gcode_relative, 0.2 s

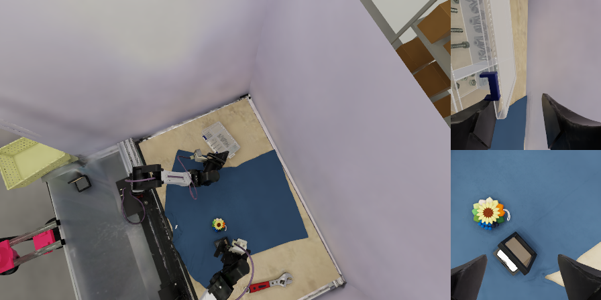R 330 -159 140, 39 51 -77, 73 -68 -9, 89. L 489 271 98, 69 67 -28, 36 2 93, 51. Camera 385 24 1313, 10 21 -97, 91 -41 0

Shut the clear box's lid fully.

T2 G91 G1 X-0.8 Y-2.3 Z-3.2 A-0.2 B-0.5 C0.1 S50.7
